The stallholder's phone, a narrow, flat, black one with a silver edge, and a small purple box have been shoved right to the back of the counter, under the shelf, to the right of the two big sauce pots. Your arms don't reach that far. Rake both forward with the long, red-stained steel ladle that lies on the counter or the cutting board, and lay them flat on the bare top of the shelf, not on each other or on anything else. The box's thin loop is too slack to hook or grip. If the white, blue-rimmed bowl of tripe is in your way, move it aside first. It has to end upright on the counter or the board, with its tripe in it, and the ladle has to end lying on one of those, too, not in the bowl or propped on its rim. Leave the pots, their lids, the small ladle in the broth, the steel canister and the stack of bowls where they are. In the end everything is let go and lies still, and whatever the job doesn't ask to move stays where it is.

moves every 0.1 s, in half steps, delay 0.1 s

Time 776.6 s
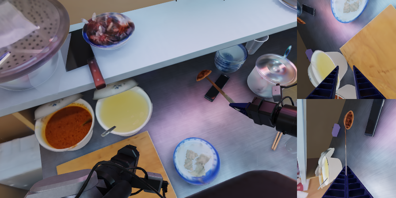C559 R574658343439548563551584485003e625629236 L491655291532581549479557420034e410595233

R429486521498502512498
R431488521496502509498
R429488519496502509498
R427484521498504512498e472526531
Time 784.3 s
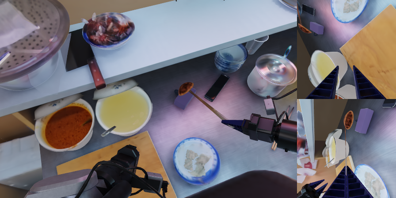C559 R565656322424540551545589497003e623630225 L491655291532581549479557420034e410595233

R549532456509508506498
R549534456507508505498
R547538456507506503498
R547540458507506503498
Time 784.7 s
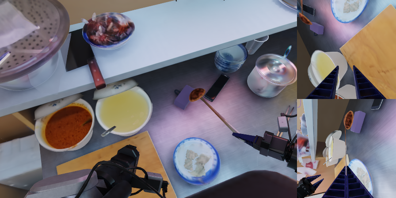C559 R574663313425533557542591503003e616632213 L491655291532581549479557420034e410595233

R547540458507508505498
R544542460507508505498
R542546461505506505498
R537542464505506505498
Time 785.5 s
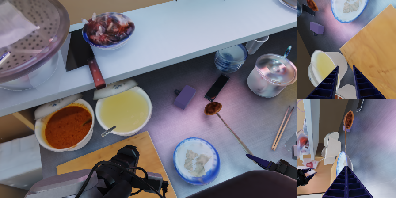C559 R589677300427524564538592508003e609635208 L491655291532581549479557420034e410595233

R506522491e508496501
R505516495e512492502
R504516491
R503512493502500500498
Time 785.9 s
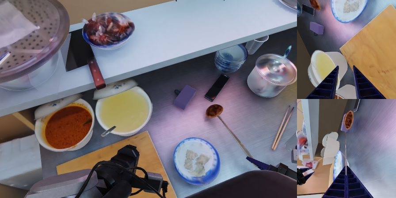C559 R590682299428523565537592509003e610635209 L491655291532581549479557420034e410595233

R501510496
R501510496
R501508496
R501508496500500502498
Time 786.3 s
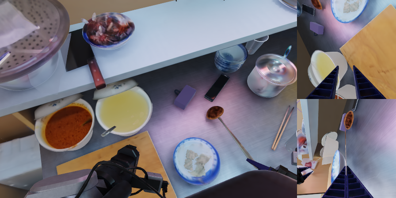C559 R591684298428522566537592510003e610635210 L491655291532581549479557420034e410595233

R498504498502500502540
R498502498500500500540
R498502498500500500540e507494497
R498502498500500500526
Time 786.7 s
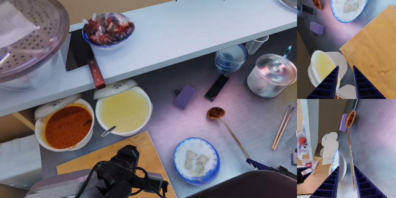C559 R591684298428521566537592510040e609636210 L491655291532581549479557420034e410595233

R499504496498500500513
hold
hold
hold
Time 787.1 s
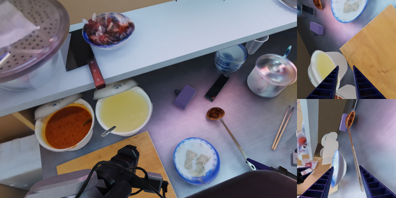C559 R591685298428522566537592510060e610635210 L491655291532581549479557420034e410595233

hold
hold
hold
hold
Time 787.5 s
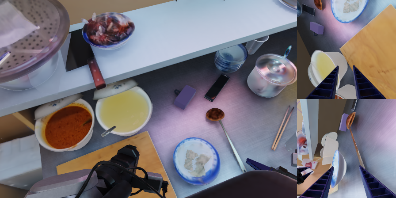C559 R591685298428522566537593509060e610635209 L491655291532581549479557420034e410595233

hold
R504478523499504485500
R510458545498510469500
R508448554499510461500
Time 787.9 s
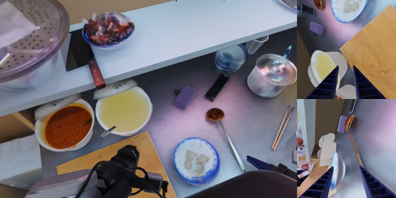C559 R592683301432528568544590506060e611633207 L491655291532581549479557420034e410595233

R506450554497508463500
R501458559499508463500
R498472565499508463500
R492484541500504480500
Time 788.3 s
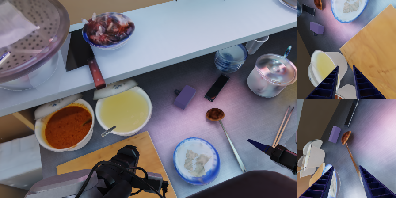C559 R595675314449547572567574499060e616626204 L491655291532581549479557420034e410595233

R492492543501502482514
R497504560497508473514
R487494557500504478507
R486498554500504480500
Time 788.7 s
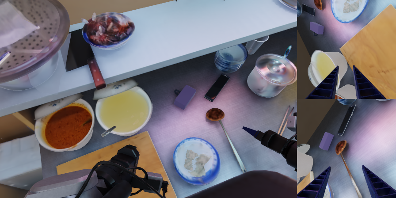C559 R594674324462557573579561494073e622624210 L491655291532581549479557420034e410595233

R492506566499508475500
R484500562500504478500
R486502562498504477500
R489504569499506475500
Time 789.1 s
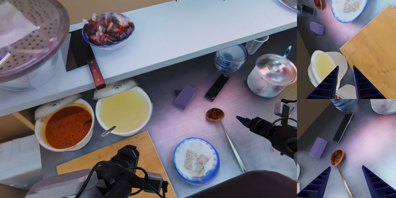C559 R593676336476563574588545489073e623629222 L491655291532581549479557420034e410595233

R488502563500506480500
R488506561498506479500
R491508568497508475500
R488504563498508477500
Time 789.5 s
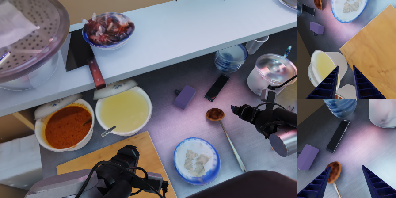C559 R593677349493568573594528484073e618636239 L491655291532581549479557420034e410595233

R486506562498510479500
R485512566496512479500
R482510564496512481500
R482514562495516485500
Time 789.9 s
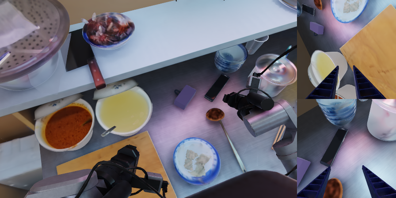C559 R591679363510569572596511475073e610639256 L491655291532581549479557420034e410595233

R481518566496522487500
R481516557496520489500
R477520545495522493500
R480520539496526497500
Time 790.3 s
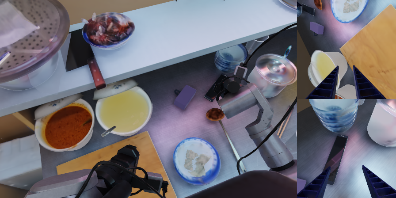C559 R588682375527569567592502461073e597639272 L491655291532581549479557420034e410595233

R480518533498522500500
R490510520498514500500
R489510514498510500500
R491508517500512500500
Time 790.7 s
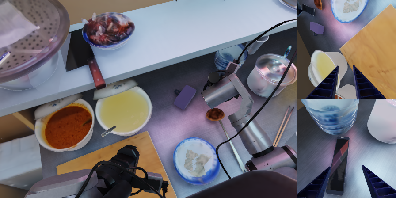C559 R585685381537570561586500449073e586637281 L491655291532581549479557420034e410595233

R489508516500512502500
R491506513498510502500
R492506509498508500500
R494504509500508500500
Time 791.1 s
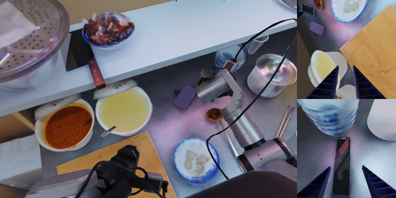C559 R584687383541570558581500442073e580634285 L491655291532581549479557420034e410595233

R494506509500506500500
R494504509500506500500
R492504509500506502500
R495502505
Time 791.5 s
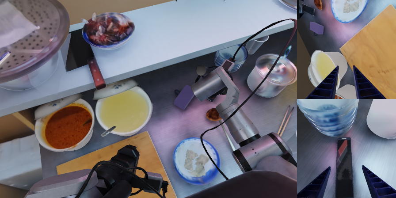C559 R583688385544571556579500438073e577632288 L491655291532581549479557420034e410595233

hold
hold
hold
R504526509
R507554518
